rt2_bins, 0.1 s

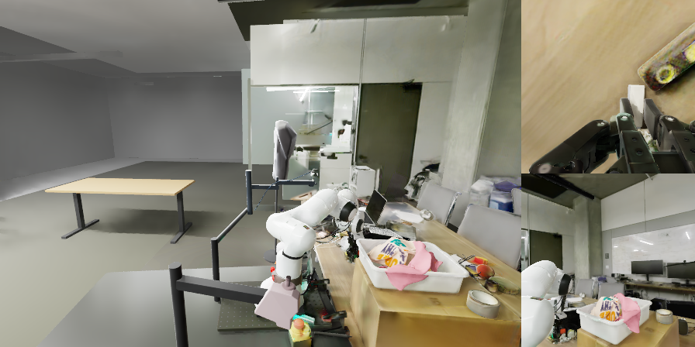R 476 515 15, -6 -9 -99, 72 69 -11, 14. Camera -115 -976 913, -1 98 -20, 100 1 0

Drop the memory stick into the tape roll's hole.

0 127 128 132 128 128 128 254
